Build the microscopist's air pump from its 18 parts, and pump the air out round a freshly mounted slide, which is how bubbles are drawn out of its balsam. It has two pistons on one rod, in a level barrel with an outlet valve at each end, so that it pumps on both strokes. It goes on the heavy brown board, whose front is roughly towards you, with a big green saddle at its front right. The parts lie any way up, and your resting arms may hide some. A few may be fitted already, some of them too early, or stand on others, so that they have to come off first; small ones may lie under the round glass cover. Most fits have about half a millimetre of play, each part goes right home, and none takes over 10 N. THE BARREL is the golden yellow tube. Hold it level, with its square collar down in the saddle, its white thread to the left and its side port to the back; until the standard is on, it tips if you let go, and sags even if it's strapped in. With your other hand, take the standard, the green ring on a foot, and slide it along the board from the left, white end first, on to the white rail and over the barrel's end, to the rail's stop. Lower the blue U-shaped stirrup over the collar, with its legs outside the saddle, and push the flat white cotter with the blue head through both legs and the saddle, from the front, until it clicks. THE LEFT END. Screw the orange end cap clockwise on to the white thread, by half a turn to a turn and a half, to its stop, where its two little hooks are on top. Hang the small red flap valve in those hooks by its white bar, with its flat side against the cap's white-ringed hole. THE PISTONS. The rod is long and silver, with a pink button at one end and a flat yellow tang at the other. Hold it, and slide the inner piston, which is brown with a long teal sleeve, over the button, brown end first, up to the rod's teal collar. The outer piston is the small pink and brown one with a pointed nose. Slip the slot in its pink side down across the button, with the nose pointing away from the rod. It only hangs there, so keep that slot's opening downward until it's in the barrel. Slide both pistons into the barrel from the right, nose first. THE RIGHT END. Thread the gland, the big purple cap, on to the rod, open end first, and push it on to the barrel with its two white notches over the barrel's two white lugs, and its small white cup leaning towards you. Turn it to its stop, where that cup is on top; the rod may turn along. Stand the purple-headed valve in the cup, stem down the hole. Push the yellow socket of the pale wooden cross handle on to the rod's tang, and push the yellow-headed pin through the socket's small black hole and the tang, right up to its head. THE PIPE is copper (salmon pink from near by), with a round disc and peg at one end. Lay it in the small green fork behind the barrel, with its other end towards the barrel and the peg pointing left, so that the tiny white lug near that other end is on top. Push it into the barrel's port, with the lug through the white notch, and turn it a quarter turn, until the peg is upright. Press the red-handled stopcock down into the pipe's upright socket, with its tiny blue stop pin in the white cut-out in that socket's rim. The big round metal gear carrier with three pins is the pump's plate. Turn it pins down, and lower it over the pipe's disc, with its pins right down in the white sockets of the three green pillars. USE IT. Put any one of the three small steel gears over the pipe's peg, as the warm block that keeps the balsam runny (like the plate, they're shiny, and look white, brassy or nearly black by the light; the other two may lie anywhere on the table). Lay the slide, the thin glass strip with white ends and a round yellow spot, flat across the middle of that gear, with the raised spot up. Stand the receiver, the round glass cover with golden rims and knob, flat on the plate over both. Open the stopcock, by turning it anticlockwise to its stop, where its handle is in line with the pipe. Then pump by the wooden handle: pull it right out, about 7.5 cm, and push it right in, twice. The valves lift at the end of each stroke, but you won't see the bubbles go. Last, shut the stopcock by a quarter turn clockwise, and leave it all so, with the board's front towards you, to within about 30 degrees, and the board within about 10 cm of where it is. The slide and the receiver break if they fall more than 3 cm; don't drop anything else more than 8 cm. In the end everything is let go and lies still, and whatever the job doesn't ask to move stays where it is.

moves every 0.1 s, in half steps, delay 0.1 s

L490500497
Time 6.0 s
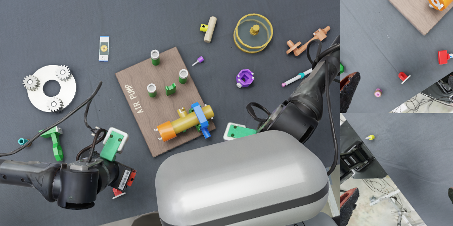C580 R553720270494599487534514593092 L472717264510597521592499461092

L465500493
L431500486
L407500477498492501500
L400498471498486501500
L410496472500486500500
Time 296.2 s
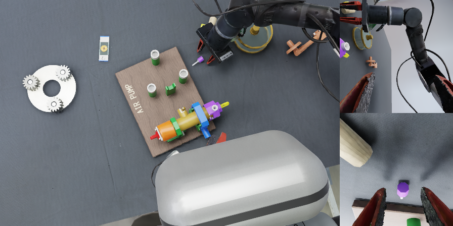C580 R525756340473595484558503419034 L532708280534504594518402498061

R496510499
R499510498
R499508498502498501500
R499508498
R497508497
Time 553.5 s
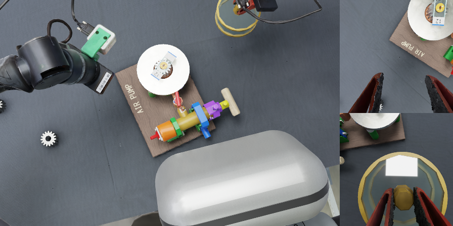C580 R530707349457589486469501595018 L465696312516596524583500445043

R297534359499474504490
R338524370498478506490
R396514408498484506490
R454508457499492502490
R487506493
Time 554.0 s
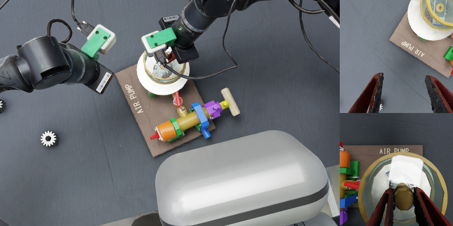C580 R497711324456587477456502590018 L465696312516596524583500445043

R498504501
R498504501
R498504501
R498504501
hold
hold
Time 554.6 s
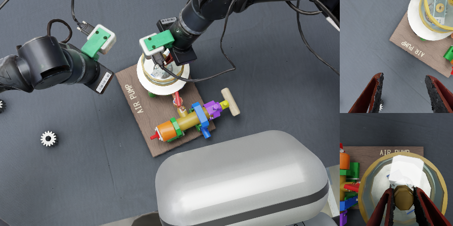C580 R497711324456587478456501590018 L465696312516596524583500445043

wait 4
R499502502
R499504504
R499504504
R499504502
R499504502
hold
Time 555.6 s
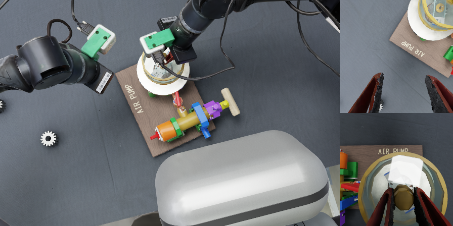C580 R498712325456587478457501590018 L465696312516596524583500445043

R499504502
hold
hold
hold
hold
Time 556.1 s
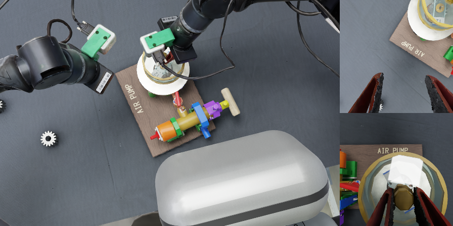C580 R498713326456587478457501590018 L465696312516596524583500445043

hold
R498514499
R499538498
R499546496
R500532492
R500510494
hold
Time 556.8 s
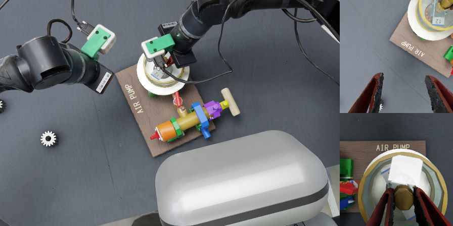C580 R498720325456587478457502590018 L465696312516596524583500445043

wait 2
R498500499
R498502499
R500504500
R501504498
R501506498
R501508498
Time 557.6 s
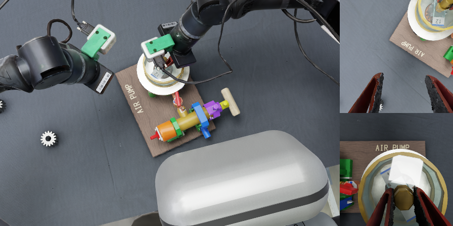C580 R498720325456587478457501590018 L465696312516596524583500445043

R501506498
R498506499
R498506499
R498506499
R501506498
